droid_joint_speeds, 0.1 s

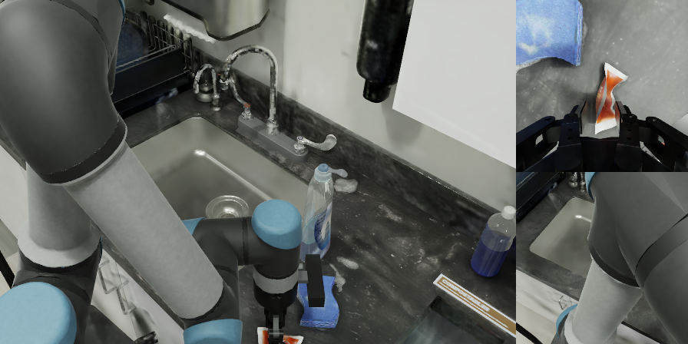R joints -222 -76 145 -159 -90 4, 345 -130 39, 0 0 -100, -71 -70 0, 34. Camera -64 -488 903, 54 52 -66, 70 -71 0

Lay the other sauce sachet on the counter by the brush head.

[0.00, -0.19, -0.04, 0.23, 0.00, 0.00, 0.60]
